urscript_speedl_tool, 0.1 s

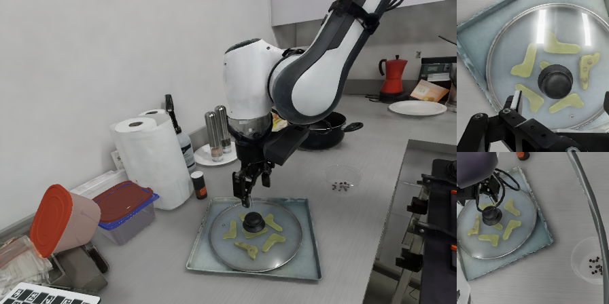R 24 361 453, 1 100 -1, -60 0 -80, 88. Camera 488, -6 45 89, 99 13 0

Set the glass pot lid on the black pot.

speedl(in_tool([-0.016, 0.006, 0.026, 0.00, 0.00, 0.00]), a=5)
rq_move(0)
